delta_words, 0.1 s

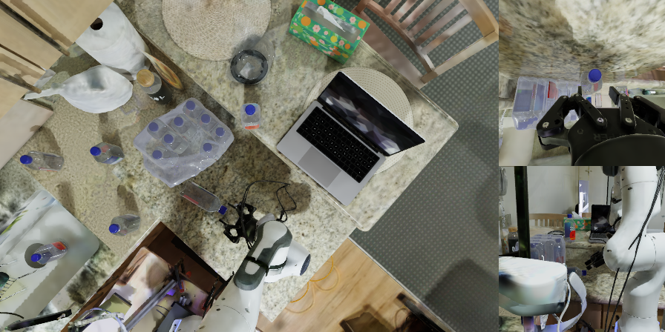R -82 1192 -108, -72 57 39, -48 0 -88, 60. Camera 1481, 0 100 5, 100 0 0

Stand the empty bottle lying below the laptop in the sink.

R left 5 down 23 away 2 tipnear 1 cw 1 open 1
